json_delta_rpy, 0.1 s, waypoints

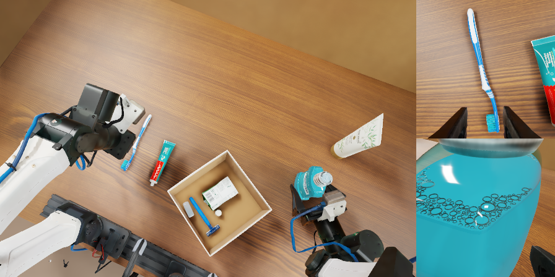R 338 -222 60, 75 63 -20, 65 -76 5, 77. L 243 259 103, 30 0 -95, -13 -99 -5, 30. Camera 146 -21 778, 26 12 -96, 42 -91 0

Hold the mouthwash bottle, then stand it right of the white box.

{"right": {"position": {"x": -0.3, "y": 0.8, "z": -11.8}, "rotation": {"roll": 0.7, "pitch": 3.8, "yaw": -2.7}, "grip": 0.75}, "left": {"position": {"x": 0.2, "y": -0.3, "z": 0.1}, "rotation": {"roll": -0.1, "pitch": -0.3, "yaw": -0.1}, "grip": 0.31}}
